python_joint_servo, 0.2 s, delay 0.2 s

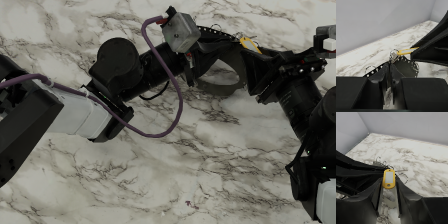R joints 24 126 73 53 -20 18, 524 -2 130, 73 68 -2, 64 -70 -33, 20. L joints -19 135 68 76 22 -5, 539 53 107, 74 -66 14, -67 -75 3, 2. Camera 134 -4 755, 36 14 -92, 37 -93 0
right.servo_j([0.422, 2.204, 1.271, 0.919, -0.342, 0.317])
right.gripper.move(0.020)
left.servo_j([-0.339, 2.350, 1.195, 1.319, 0.386, -0.091])
left.gripper.move(0.002)

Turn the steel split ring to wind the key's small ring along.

right.servo_j([0.405, 2.217, 1.289, 0.909, -0.371, 0.393])
right.gripper.move(0.000)
left.servo_j([-0.334, 2.350, 1.197, 1.313, 0.389, -0.093])
left.gripper.move(0.000)
